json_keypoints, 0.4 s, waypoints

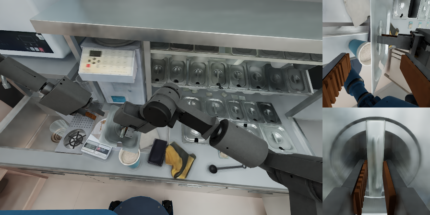R 487 13 418, 9 56 -82, 7 82 57, 13. L 497 99 501, -5 -60 -80, -7 -80 60, 45. Base. Camera 236 -118 908, 59 -3 -81, -1 -100 3
{"right": {"points": [476.4, -54.9, 516.9, 485.7, -0.9, 408.9, 487.9, 26.3, 427.8]}, "left": {"points": [502.1, 171.5, 596.4, 494.5, 73.8, 519.9, 498.9, 125.1, 481.1]}, "base": [0.0, 0.0, 0.000]}

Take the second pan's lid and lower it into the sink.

{"right": {"points": [476.5, -55.4, 516.7, 486.1, 3.7, 412.3, 487.4, 20.2, 423.6]}, "left": {"points": [500.1, 143.8, 552.4, 493.0, 46.1, 475.9, 497.1, 97.4, 437.2]}}
